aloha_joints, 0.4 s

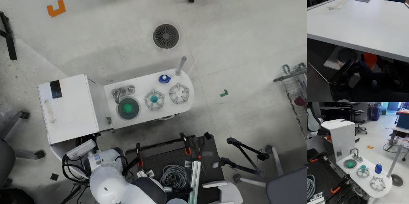R joints 24 42 19 -122 -147 129 -28, 521 400 299, 84 25 -48, 32 -94 8, 35. Camera 497 21 1503, 7 -1 -100, -19 -98 -1
[0.414, 0.735, 0.329, -2.134, -2.569, 2.245, -0.493, 0.40]

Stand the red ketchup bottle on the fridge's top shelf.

[0.413, 0.731, 0.329, -2.136, -2.569, 2.246, -0.492, 0.00]
